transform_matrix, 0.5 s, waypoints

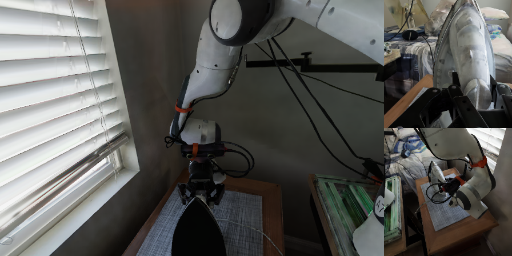R 379 -8 144, -24 97 -2, 97 24 0, 35. Camera 263 318 516, 32 -86 -39, -94 -32 -6
matrix: 0.000 0.970 -0.243 0.379 0.017 0.243 0.970 -0.008 1.000 -0.004 -0.017 0.144; gripper: 0.035

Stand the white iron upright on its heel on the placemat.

matrix: 0.049 0.960 -0.277 0.389 -0.156 0.281 0.947 -0.028 0.986 -0.003 0.164 0.137; gripper: 0.000
